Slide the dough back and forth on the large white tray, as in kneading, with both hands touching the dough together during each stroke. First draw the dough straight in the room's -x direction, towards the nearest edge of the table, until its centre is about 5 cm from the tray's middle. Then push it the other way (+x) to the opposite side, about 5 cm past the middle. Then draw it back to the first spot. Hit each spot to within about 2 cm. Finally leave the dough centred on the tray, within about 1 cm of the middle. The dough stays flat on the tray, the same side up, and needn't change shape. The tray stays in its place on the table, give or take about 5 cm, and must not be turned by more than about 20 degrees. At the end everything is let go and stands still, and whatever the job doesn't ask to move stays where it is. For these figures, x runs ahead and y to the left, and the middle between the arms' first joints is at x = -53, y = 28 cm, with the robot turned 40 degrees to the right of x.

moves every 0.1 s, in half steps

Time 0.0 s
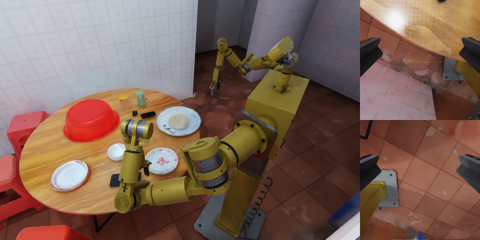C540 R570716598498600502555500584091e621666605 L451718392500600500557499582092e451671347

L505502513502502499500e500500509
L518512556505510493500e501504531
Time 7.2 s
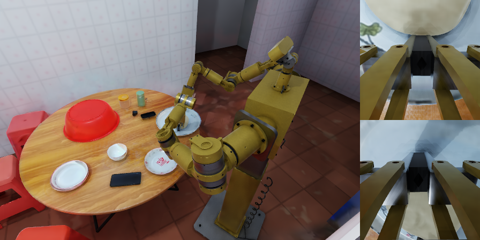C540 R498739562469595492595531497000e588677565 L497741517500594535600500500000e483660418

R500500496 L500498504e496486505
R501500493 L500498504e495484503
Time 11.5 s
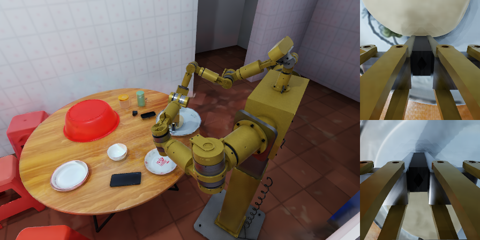C540 R487738561469595492595531497000e581668561 L488741518500594535600500499000e477652418

R481498494 L476498501
R490498494 L488498502
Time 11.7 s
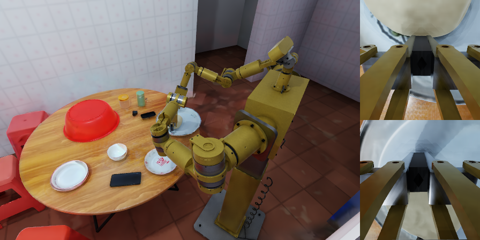C540 R485738561469595492595531496000e580667560 L485741518500594535600501499000e476652417

R498498496 L498496501
R504498495 L504496503
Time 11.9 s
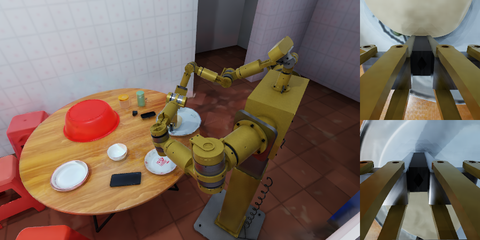C540 R486738561469595492595531497000e580667560 L485741517500594535600501499000e476652417

R514500497 L515496503
R525502500 L525498505
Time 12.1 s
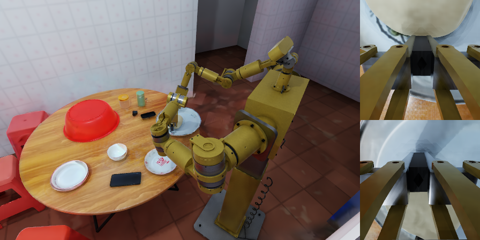C540 R487738561469595492595531497000e581669561 L486741518499594535600501500000e477652418

R530504500 L530498505
R528504501 L530498505
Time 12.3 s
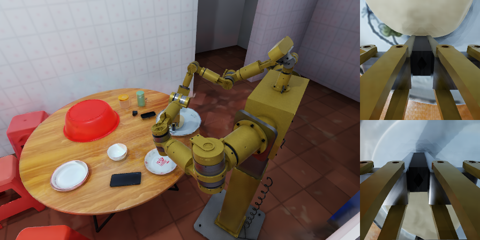C540 R490738561469595492595531497000e583672562 L489741518499594535600501500000e478652418

R528502501 L530498505
R527502499 L530498505
